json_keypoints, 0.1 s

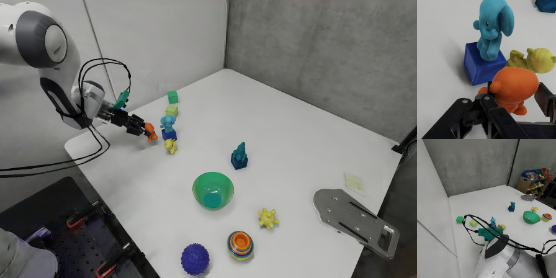R 550 301 89, 59 -58 -56, -58 -79 20, 52. Camera 195 -399 750, 53 49 -69, 69 -72 2
{"arm": {"points": [479.3, 370.7, 156.0, 570.7, 329.0, 81.4, 529.0, 272.7, 96.0]}}

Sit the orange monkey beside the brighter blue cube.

{"arm": {"points": [486.2, 386.0, 140.7, 570.3, 326.8, 77.0, 551.3, 301.9, 83.0]}}
